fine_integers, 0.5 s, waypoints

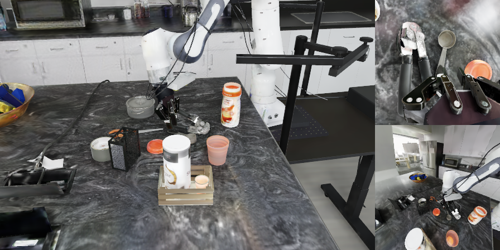R 466 262 60, -16 22 -96, 66 75 7, 29. Camera 606 1318 685, -16 -85 -51, -98 19 -1
46621,26161,5980,-10128,-27239,-2268,2875

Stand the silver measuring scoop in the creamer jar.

45126,25607,6698,-12523,-25315,-2292,2835
